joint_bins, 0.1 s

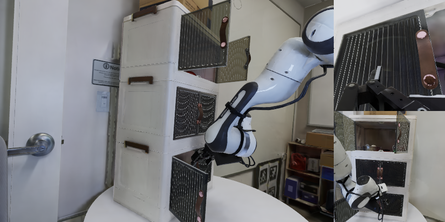R joints -8 49 7 -104 16 193 -19, 773 -67 176, 64 -6 -77, 8 100 -1, 88. Camera 154 571 440, 82 -57 -2, -57 -82 6

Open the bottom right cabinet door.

128 128 128 128 128 128 128 253
